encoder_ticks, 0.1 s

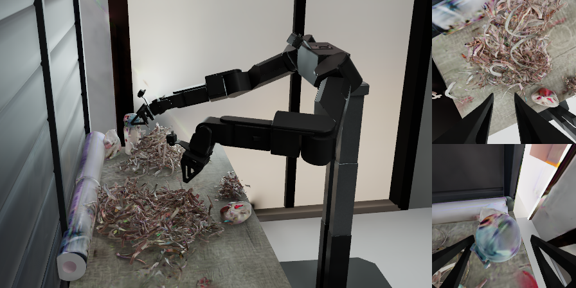R joints -56 35 52 -35 -62 2 15, 696 -460 158, 87 -8 -48, -9 -100 -1, 98. L joints 55 -60 -57 88 74 -1 -69, 501 363 227, 34 -16 -93, -39 -92 1, 35. Camera 572 1780 848, -10 -93 -34, -99 11 0
1416,2450,2645,1654,1346,2066,2218,98,2677,1365,1399,3044,2889,2041,1259,35

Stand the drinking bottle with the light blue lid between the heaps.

1410,2447,2648,1654,1349,2066,2216,99,2677,1365,1399,3044,2889,2041,1259,36
